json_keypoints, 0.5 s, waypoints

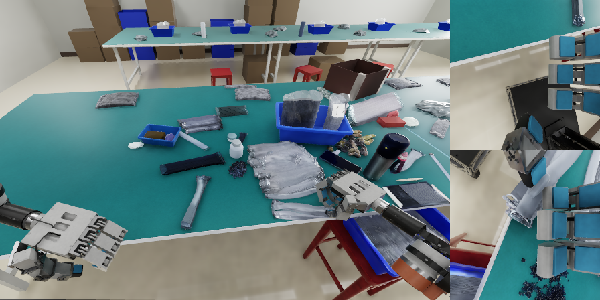R 531 -376 19, -5 3 -100, -100 8 5, 0, tips -98 -72 131, -83 -87 117, -50 -87 90, -26 -103 86. L 310 350 81, 4 -3 -100, 31 -95 4, 19, tips -99 69 133, -89 99 125, -63 115 123, -36 126 115. Base. Head 0 41. Camera 126 1 652, 75 0 -66, 0 -100 1
{"right": {"points": [536.7, -380.6, 138.8, 540.5, -377.3, 18.5, 520.6, -375.7, 19.6], "thumb": [-98.4, -72.2, 131.0], "index": [-83.4, -87.1, 117.0], "middle": [-49.9, -86.9, 90.1], "ring": [-25.9, -102.7, 86.4]}, "left": {"points": [306.0, 353.8, 201.2, 316.5, 331.7, 82.1, 304.5, 368.3, 80.5], "thumb": [-99.2, 69.4, 133.1], "index": [-89.1, 99.1, 124.8], "middle": [-63.4, 114.8, 123.5], "ring": [-35.6, 126.1, 114.9]}, "base": [0.0, 0.0, 0.000], "head": [0.000, 0.717]}

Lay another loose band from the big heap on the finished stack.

{"right": {"points": [532.6, -380.5, 136.6, 536.3, -377.2, 16.2, 516.4, -375.5, 17.3], "thumb": [-98.1, -72.6, 130.6], "index": [-83.7, -87.6, 117.6], "middle": [-49.7, -86.5, 89.3], "ring": [-25.7, -102.3, 85.6]}, "left": {"points": [306.1, 353.9, 201.2, 316.5, 331.6, 82.2, 304.4, 368.5, 80.5], "thumb": [-99.1, 70.1, 132.6], "index": [-88.9, 98.7, 124.5], "middle": [-63.2, 114.5, 123.2], "ring": [-35.4, 125.8, 114.6]}, "base": [0.2, -0.1, 0.000]}
